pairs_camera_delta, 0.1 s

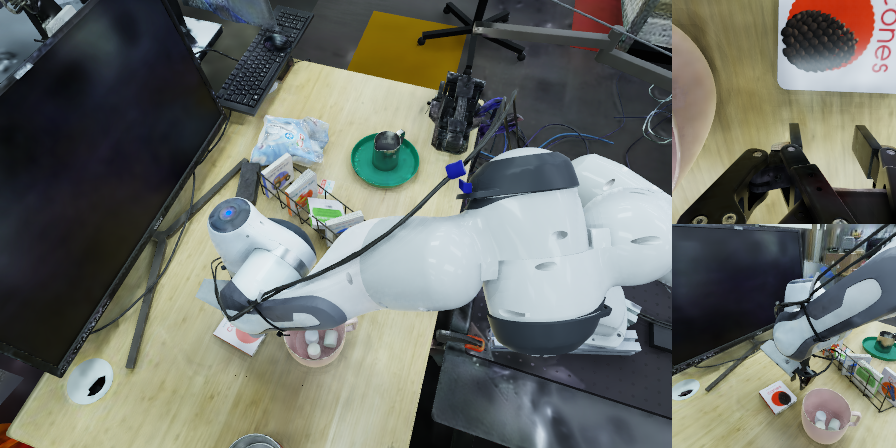R -155 160 998, 3 51 86, -88 -40 27, 44. Camera 972, 0 -52 -85

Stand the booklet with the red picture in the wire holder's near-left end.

position x=-12 y=+9 z=+16 rotation rx=-0.6 ry=-1.2 rz=+0.4 grip=-1
